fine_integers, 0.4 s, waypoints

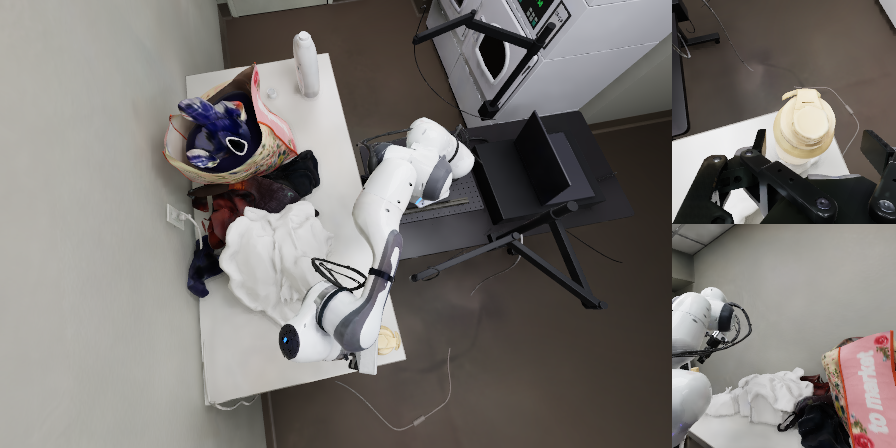R 366 563 288, -59 18 -78, 29 96 0, 88. Camera 465 471 1196, -6 -29 -95, -98 20 0
36642,56262,28845,-3662,-24508,-1295,8840

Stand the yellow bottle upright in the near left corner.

37794,56517,28950,-3534,-24252,-1283,8839
